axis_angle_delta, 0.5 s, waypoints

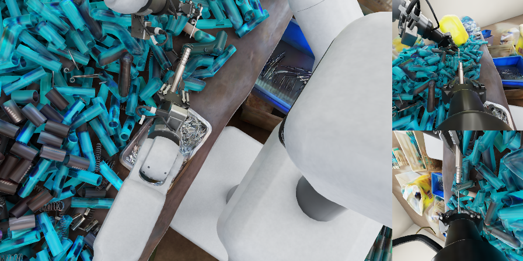R 416 -325 182, -29 -52 -80, 90 14 -42, 7. L 370 -151 143, 37 -75 -55, -93 -25 -29, 21. Camera 141 104 1095, 11 -16 -98, -84 -55 0

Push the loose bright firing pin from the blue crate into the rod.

right position: -0.7 0.6 -0.9; rotation: -0.67 -0.31 -0.68 0.9; gripper: 0.0
left position: 0.0 0.0 0.0; rotation: -0.22 -0.98 0.03 0.2; gripper: 0.0
